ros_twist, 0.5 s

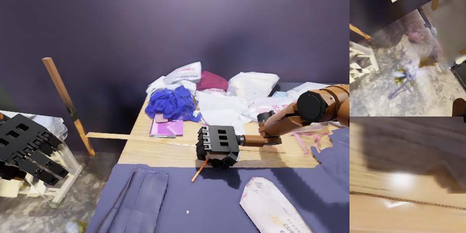R 545 -139 9, 6 20 -98, -57 -80 -20, 12, tips -95 -82 140, -84 -96 139, -55 -106 136, -37 -90 42, -19 -109 35. L 398 471 138, 2 11 -99, 22 -97 -11, 101, tips -97 62 158, -140 167 148, -116 190 146, -37 90 42, -18 109 35. Base. Camera 92 0 601, 80 -1 -60, -1 -100 0

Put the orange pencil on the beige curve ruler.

right_twist: {linear: {x: -0.003, y: 0.001, z: 0.035}, angular: {x: 0.00, y: 0.00, z: 0.00}}
right_gripper: {position: 0.011}
right_thumb: {thumb_x: 0.000, thumb_y: 0.000, thumb_z: 0.000}
right_index: {index_x: 0.000, index_y: 0.000, index_z: 0.000}
right_middle: {middle_x: 0.000, middle_y: 0.000, middle_z: 0.000}
right_ring: {ring_x: 0.000, ring_y: 0.000, ring_z: 0.000}
right_little: {little_x: 0.000, little_y: 0.000, little_z: 0.000}
left_twist: {linear: {x: 0.000, y: 0.000, z: 0.000}, angular: {x: 0.00, y: 0.00, z: 0.00}}
left_gripper: {position: 0.100}
left_thumb: {thumb_x: 0.000, thumb_y: 0.000, thumb_z: 0.000}
left_index: {index_x: 0.000, index_y: 0.000, index_z: 0.000}
left_middle: {middle_x: 0.000, middle_y: 0.000, middle_z: 0.000}
left_ring: {ring_x: 0.000, ring_y: 0.000, ring_z: 0.000}
left_little: {little_x: 0.000, little_y: 0.000, little_z: 0.000}
cmd_vel: {linear: {x: 0.000, y: 0.000}, angular: {z: 0.000}}
